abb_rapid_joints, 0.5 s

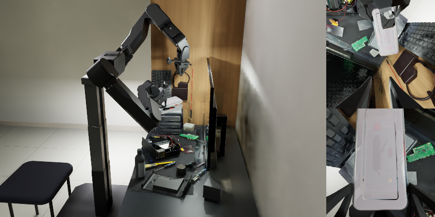R joints -41 -7 87 -110 -20 -62 86, 265 185 228, 34 48 -81, 66 -73 -15, 88. L joints -39 -162 31 101 10 -60 36, 387 212 424, -11 12 -99, -50 85 16, 29. Camera 477 -1704 884, -10 93 -34, 99 10 0
T_ROB_R: MoveAbsJ [-40.5,-6.8,86.8,-110.4,-20.2,-61.5,86.4], vmax, fine, tool0;
T_ROB_R: g_MoveTo 87.8;
T_ROB_L: MoveAbsJ [-38.7,-162.4,30.5,101.0,10.0,-59.6,36.3], vmax, fine, tool0;
T_ROB_L: g_MoveTo 28.5;

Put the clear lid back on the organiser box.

T_ROB_R: MoveAbsJ [-46.2,-9.9,96.4,-107.4,-20.3,-69.0,84.3], vmax, fine, tool0;
T_ROB_R: g_MoveTo 76.9;
T_ROB_L: g_MoveTo 28.7;
